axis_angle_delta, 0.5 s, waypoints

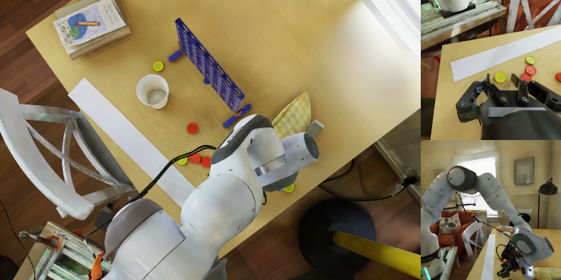R 419 -75 15, -55 45 -70, 63 78 0, 63. Camera 400 -70 1266, 10 6 -99, 49 -87 0

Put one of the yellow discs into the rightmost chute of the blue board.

position: -0.1 0.0 0.3; rotation: -0.37 -0.87 -0.32 0.4; gripper: 1.7
